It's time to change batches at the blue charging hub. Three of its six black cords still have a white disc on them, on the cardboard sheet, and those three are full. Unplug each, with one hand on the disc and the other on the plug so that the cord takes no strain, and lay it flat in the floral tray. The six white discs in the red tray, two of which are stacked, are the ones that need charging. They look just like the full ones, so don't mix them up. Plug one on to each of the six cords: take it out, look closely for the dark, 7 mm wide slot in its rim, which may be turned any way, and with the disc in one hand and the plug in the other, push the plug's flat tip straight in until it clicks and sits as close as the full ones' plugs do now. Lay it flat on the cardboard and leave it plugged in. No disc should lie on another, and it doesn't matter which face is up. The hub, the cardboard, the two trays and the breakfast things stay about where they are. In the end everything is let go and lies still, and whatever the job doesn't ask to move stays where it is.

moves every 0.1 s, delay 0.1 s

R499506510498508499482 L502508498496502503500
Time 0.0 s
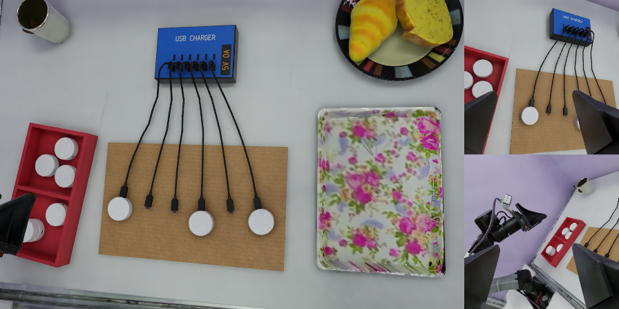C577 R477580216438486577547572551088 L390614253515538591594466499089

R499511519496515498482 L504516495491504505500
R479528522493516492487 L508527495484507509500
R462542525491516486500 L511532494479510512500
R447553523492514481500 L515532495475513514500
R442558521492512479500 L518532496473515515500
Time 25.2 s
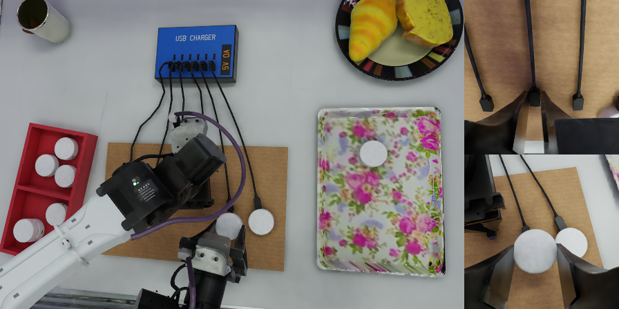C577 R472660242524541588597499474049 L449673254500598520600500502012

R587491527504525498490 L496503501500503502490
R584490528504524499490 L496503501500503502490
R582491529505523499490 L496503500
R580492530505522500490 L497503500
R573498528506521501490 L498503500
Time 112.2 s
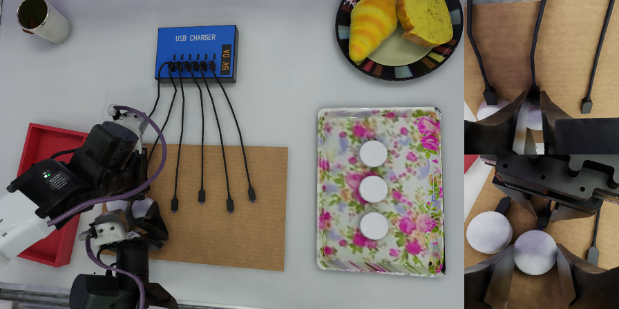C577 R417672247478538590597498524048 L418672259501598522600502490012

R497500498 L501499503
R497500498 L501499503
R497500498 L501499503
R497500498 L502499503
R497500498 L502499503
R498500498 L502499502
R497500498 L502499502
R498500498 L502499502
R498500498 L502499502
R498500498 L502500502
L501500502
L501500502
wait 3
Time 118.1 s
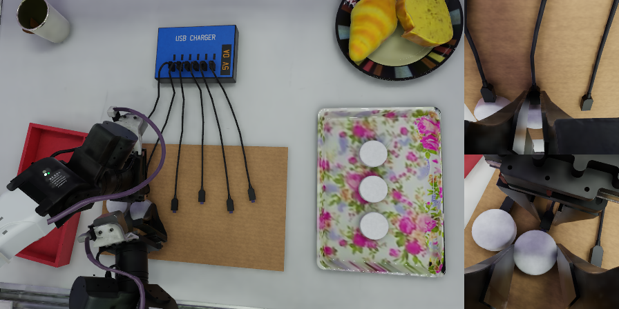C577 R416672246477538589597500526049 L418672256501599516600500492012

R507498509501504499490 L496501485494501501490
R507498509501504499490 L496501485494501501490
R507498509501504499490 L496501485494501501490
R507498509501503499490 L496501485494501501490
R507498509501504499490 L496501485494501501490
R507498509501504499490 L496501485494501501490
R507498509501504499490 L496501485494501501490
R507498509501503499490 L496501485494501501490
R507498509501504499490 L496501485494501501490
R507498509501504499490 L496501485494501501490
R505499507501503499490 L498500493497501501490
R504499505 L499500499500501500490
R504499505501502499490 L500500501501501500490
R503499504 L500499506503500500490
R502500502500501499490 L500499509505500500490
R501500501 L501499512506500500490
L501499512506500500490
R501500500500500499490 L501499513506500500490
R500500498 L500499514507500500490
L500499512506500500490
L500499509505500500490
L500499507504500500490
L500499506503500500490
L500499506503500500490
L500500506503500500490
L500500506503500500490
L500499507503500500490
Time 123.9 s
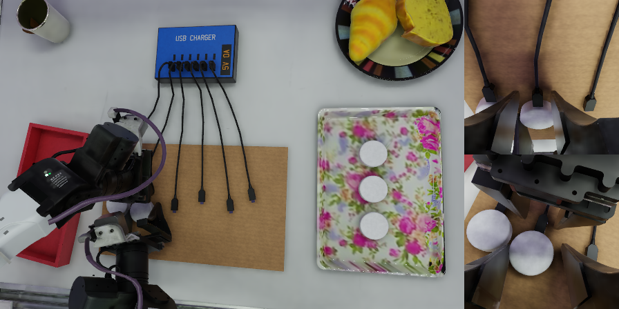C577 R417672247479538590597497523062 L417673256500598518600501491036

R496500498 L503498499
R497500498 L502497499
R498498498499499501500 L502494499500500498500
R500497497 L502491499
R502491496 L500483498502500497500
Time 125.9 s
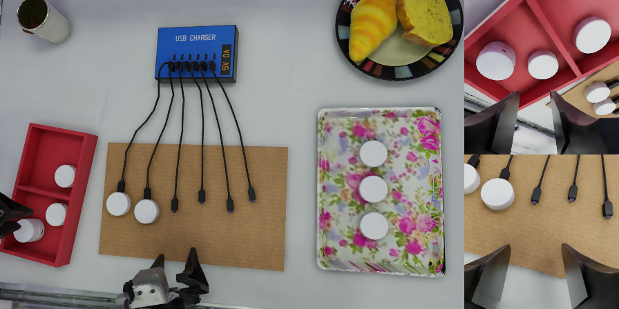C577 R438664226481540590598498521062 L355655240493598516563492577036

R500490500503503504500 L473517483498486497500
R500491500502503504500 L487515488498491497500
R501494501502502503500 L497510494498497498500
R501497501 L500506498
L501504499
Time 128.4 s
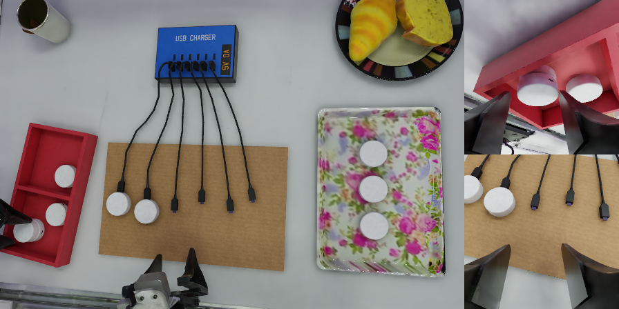C577 R438661226482536591598502519062 L349667235499600503566499575056

L505506500496500499500
L504505500496500499500
L503502501
L503500501
L502498502
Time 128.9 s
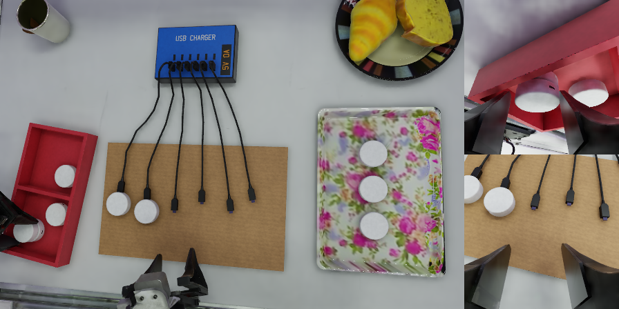C577 R438661226482536591598502519062 L350670234500600498567501575056

L502498503
L502498503
L502498503
L502498502
L501498502
L500498501
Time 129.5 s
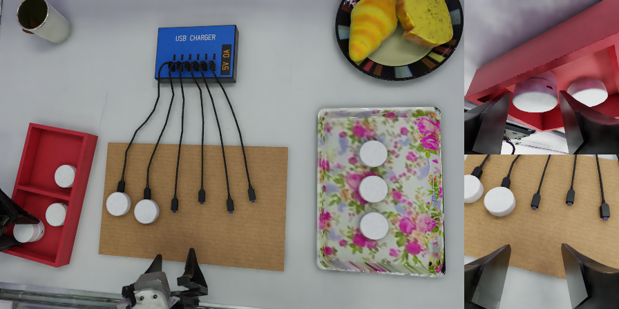C577 R438661226482536591598502519062 L351670234500600498567501574056

L499498501
L499498501
L499498501
L499498502
hold
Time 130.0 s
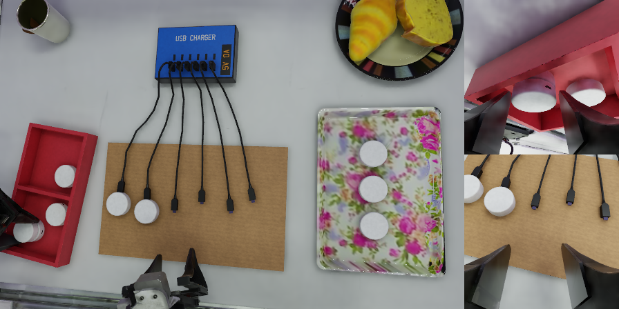C577 R438661226482536591598502519062 L351670235500600499566501575056

hold
hold
hold
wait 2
L500500499500500500477
L500500499500500500477
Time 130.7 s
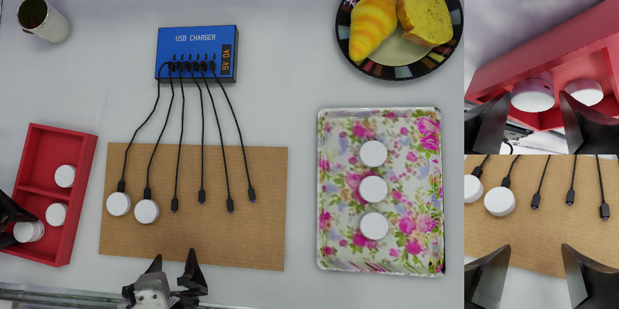C577 R438661226482536591598502519062 L351669235500600499566501575050

L500500499500500500484
L500500499500500500486
L500500499500500500486
L500500499500500500486
L499495499502499501490
L498489498504499502490
L501479499508497503490
L505469500511496505490
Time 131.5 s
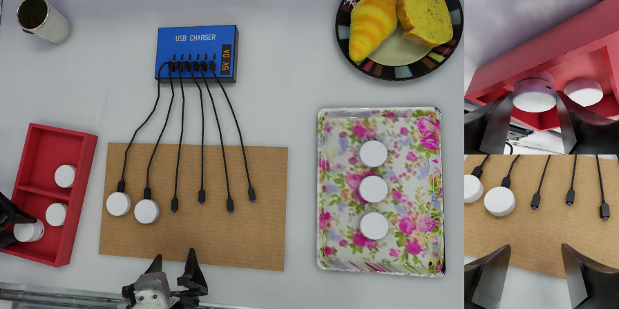C577 R438661226482536591598502519062 L350668235499600501566500575049

L523470500509494504490
L539476500505493502490
L561487500500494499490
L572494500498494498490
L579497501498496497490
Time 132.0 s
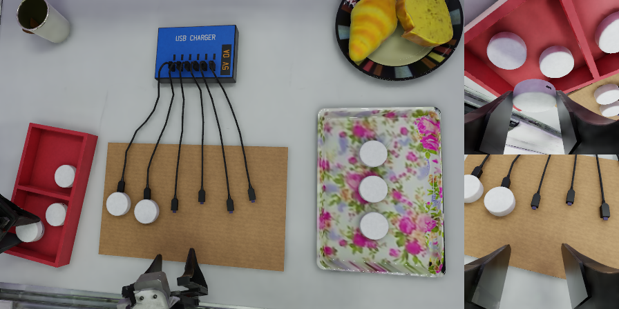C577 R438661226482536591598502519062 L367659236497600509566495575049

L581498503499497498490
L581498504499498498490
L582499507499498498490
L583501508499499497490
L583502509499500497490
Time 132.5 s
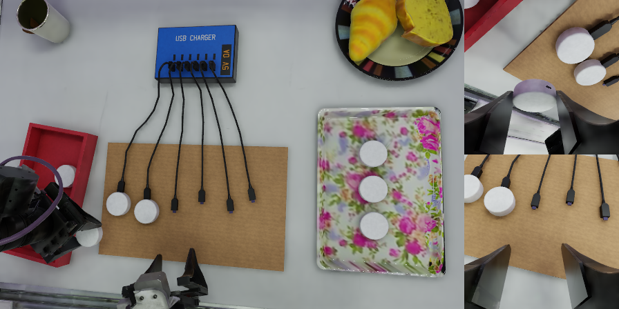C577 R438661226482537591598502519062 L401659235501600506573495568049

L578508510500502496490
L574514510501503496490
L557524507500503497490
L545530506499503498490
L526530505497501500490
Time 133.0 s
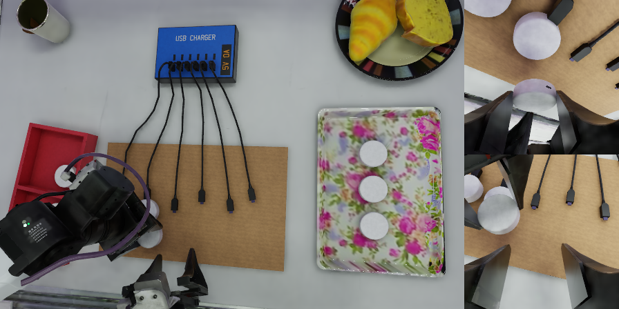C577 R438661226482537591598502519062 L427666235501600502579498561049

L514527505497500502490
L508518504498500501490
L505510503
L505504503
L505501503
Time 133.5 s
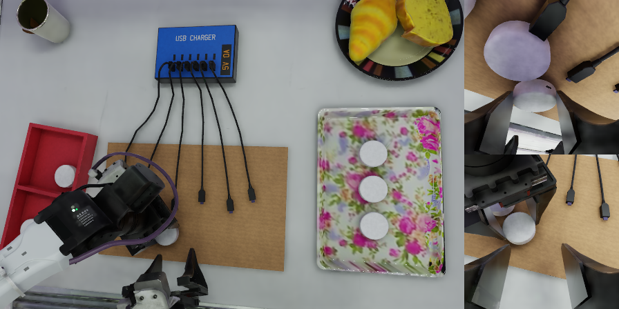C577 R438661226482537591598502519062 L429673235498600498579503561049

L504501502
L504501502
L504501502
L504501501
L503501501
L503501500
hold
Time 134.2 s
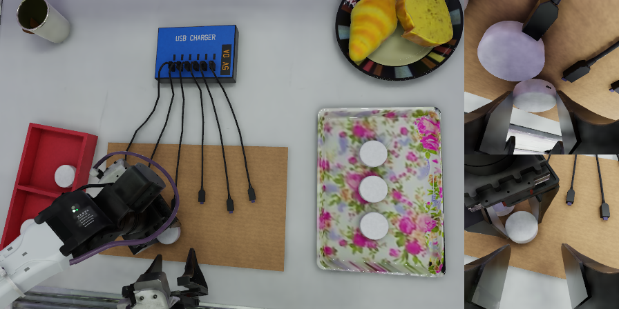C577 R438661226482537591598502519062 L430673235499600499579501561049

hold
hold
hold
hold
L499500499499500501514
L499499499499500501513
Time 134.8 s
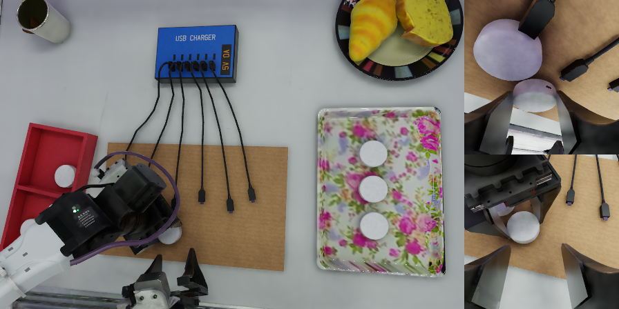C577 R438661226482537591598502519062 L430674235499600499579501561049

L498497499500500500511
L499494500
R497500502 L497487500502502499500
R495499505 L495480500503505499500
R491500509 L495475507507517500500
R487501512 L494471514511529502500
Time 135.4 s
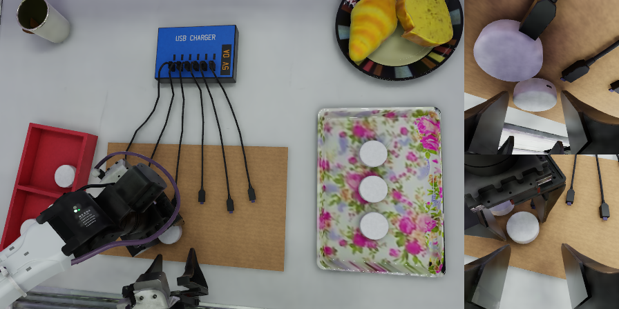C577 R439662226482537591598500520062 L430673235499600499581501559061

R483500515 L500473529516545504500
R480496517500501505500 L503477540520556507500
R479494518500501506500 L506483540520554507500
R479494518500501506500 L506493536518549507500
R482494516500501505500 L501500524512532506500
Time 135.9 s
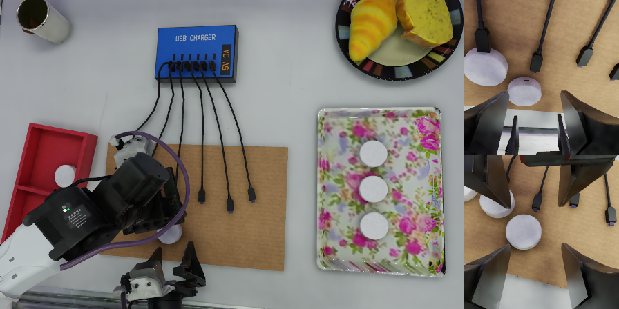C577 R436665230483538591598498519062 L434666245503598517599495510061

R485495514501501505500 L500500516508518503500
R487493510501501505500 L501497512506509501500
R488492508501501505500 L501496511505505501500
R489491508501501505500 L500496510505504501500
R489491508501501505500 L501496509505503501500
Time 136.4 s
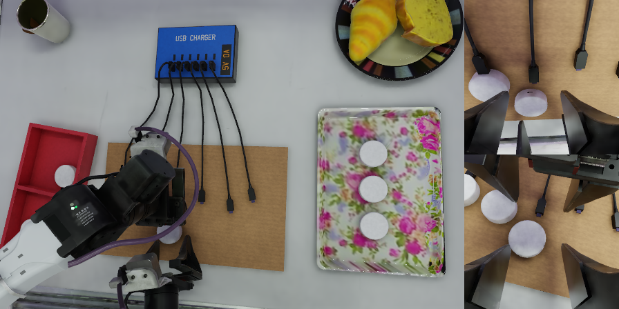C577 R435666231483538591598497519062 L434667247504598519600497497061

R490491508500501505500 L500496509505503501500
R490491507500502505500 L501496508504502500500
R492492506500501505500 L501496507503501500500
R495496503500501503500 L501497504
L500498502
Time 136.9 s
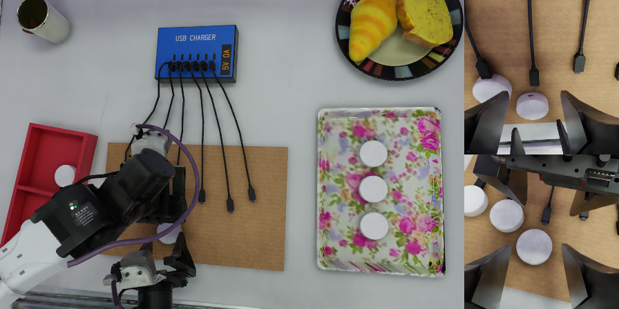C577 R432663233482537591598501519062 L434666249504597523600497494061

hold
hold
hold
hold
R497501501500499501500 L499503500499500500482
R493502503500498502500 L499505502499500500482
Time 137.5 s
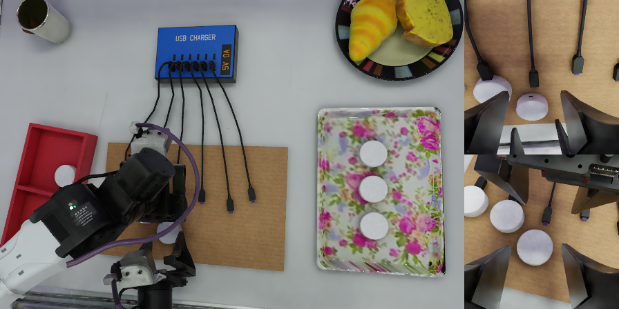C577 R432664233483537591598501519062 L434666249504597524600498494056

R492507505 L499511502498500501487
R492511505500497500500 L499515502
R494510504 L499516502497500502500
R496509503 L499515501497499502500
R497506503501499499500 L498513500
